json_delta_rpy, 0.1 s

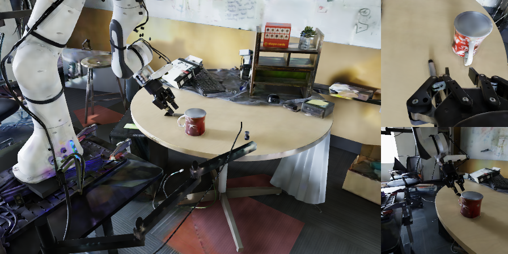R 509 -102 67, 17 -66 -73, -97 -23 -2, 48. Camera -433 -858 656, 71 50 -49, 57 -82 0

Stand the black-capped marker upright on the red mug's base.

{"arm": {"position": {"x": 3.8, "y": 4.1, "z": 1.0}, "rotation": {"roll": 0.7, "pitch": 0.1, "yaw": 0.9}}}
